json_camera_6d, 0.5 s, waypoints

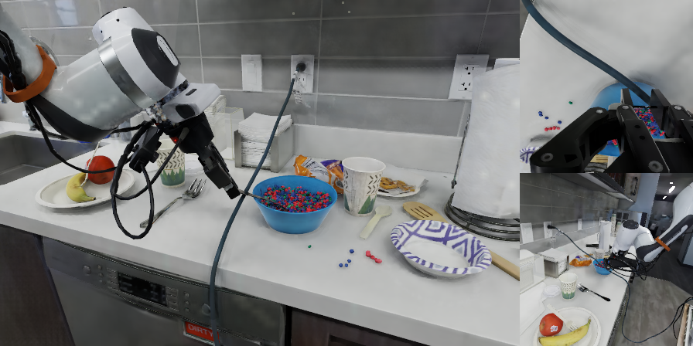R -55 31 629, 48 76 43, -20 -38 90, 25. Camera 371, -2 -92 -40
{"arm": {"position": [-0.055, 0.031, 0.629], "rotation": [-0.853, 0.520, 0.030, -0.202, -0.382, 0.902], "gripper": 0.025}}

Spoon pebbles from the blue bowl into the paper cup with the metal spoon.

{"arm": {"position": [-0.011, -0.071, 0.542], "rotation": [-0.707, 0.683, -0.182, -0.520, -0.327, 0.789], "gripper": 0.000}}
